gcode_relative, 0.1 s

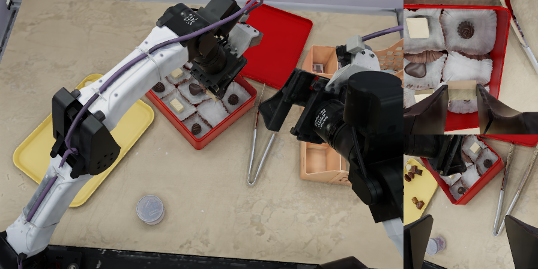R 282 -177 263, 76 34 -56, 8 -90 -43, 87. L 410 -54 99, 19 -35 -92, -68 -72 13, 35. Camera -3 -43 808, 38 2 -92, 7 -100 1

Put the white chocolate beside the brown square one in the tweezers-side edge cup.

T2 G91 G1 X0.0 Y0.0 Z0.0 A0.1 B-0.1 C-0.2 S3.0
